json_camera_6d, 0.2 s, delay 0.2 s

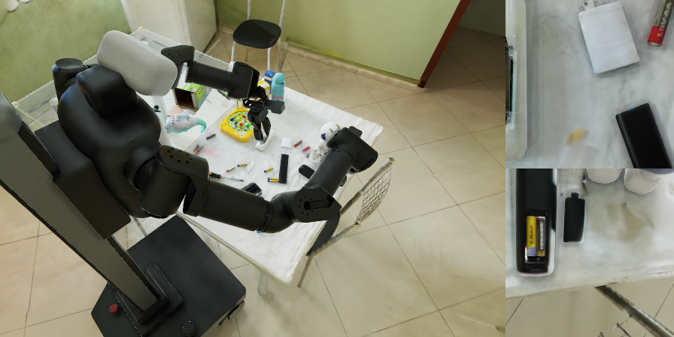R 301 42 1206, 18 37 91, 77 53 -36, 47. L 55 -140 1430, 24 66 71, -48 72 -51, 42. Camera 1090, 1 -60 -80
{"right": {"position": [0.301, 0.042, 1.206], "rotation": [0.615, -0.765, 0.193, 0.769, 0.526, -0.364], "gripper": 0.047}, "left": {"position": [0.055, -0.140, 1.430], "rotation": [0.844, 0.219, -0.489, -0.479, 0.718, -0.505], "gripper": 0.042}}

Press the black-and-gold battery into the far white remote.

{"right": {"position": [0.301, 0.042, 1.206], "rotation": [0.615, -0.765, 0.193, 0.769, 0.526, -0.364], "gripper": 0.047}, "left": {"position": [0.055, -0.136, 1.435], "rotation": [0.843, 0.222, -0.489, -0.481, 0.718, -0.503], "gripper": 0.000}}
